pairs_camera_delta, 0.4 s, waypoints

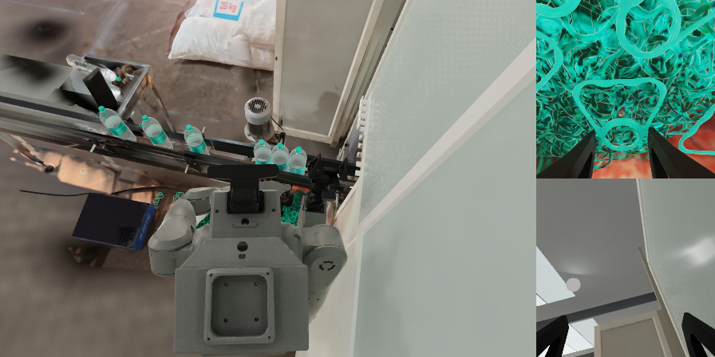R 214 -64 921, 17 -70 -69, 99 11 13, 89. L 83 142 1563, -1 42 91, -96 -24 11, 40. Camera 1488, 1 -47 -89

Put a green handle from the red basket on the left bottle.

R: position x=-1 y=+0 z=+2 rotation rx=-0.2 ry=+0.1 rz=-0.1 | L: position x=+1 y=-5 z=-11 rotation rx=-0.8 ry=+0.0 rz=-0.7 grip=-40
